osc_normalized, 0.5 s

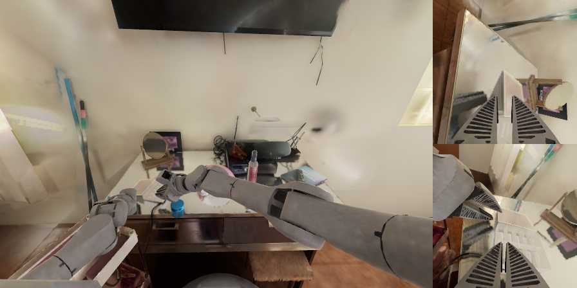R 390 295 55, 43 69 -59, 90 -26 36, 6. L 394 415 35, 81 23 -54, 54 8 84, 28. Base. Camera -238 25 626, 89 0 -45, 0 -100 0

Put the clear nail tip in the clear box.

[0.002, -0.001, 0.000, -0.002, -0.005, 0.002, 0.96, 0.005, 0.019, 0.013, 0.000, -0.004, 0.010, 0.53, 0.000, 0.000, 0.000]
